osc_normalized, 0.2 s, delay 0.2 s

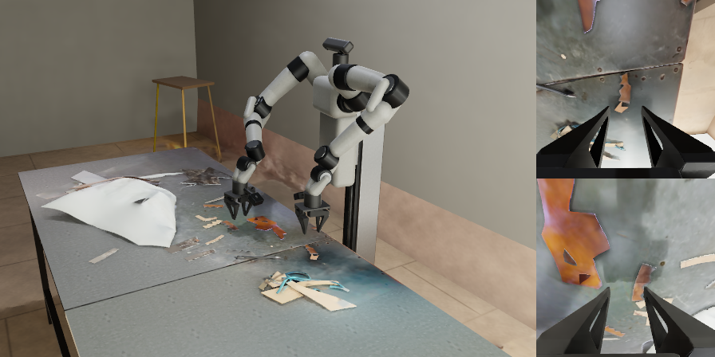R 412 78 45, 3 -1 -100, 92 39 3, 51. L 243 342 76, 1 1 -100, -100 -2 -1, 47. Camera 907 1765 829, -32 -88 -34, -94 34 0

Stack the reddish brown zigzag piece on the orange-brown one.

[0.017, -0.002, -0.048, -0.002, 0.002, -0.036, -0.16, 0.000, 0.000, 0.000, 0.000, 0.000, 0.000, -0.05]
